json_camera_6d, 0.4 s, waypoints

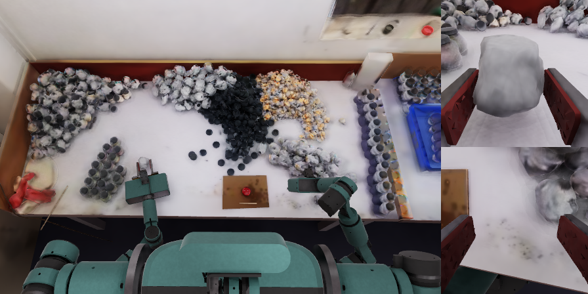R 279 135 1105, -22 12 97, 98 3 22, 56. L -292 68 1202, -23 -79 56, 97 -22 9, 41. Camera 1166, -1 -40 -92
{"right": {"position": [0.279, 0.135, 1.105], "rotation": [0.000, -0.993, 0.121, 0.976, 0.026, 0.217], "gripper": 0.056}, "left": {"position": [-0.292, 0.068, 1.202], "rotation": [-0.057, -0.567, -0.822, 0.972, -0.221, 0.085], "gripper": 0.041}}

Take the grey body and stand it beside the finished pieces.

{"right": {"position": [0.379, 0.192, 1.096], "rotation": [0.251, -0.958, 0.136, 0.965, 0.259, 0.042], "gripper": 0.056}, "left": {"position": [-0.292, 0.067, 1.202], "rotation": [-0.056, -0.566, -0.823, 0.971, -0.222, 0.086], "gripper": 0.000}}
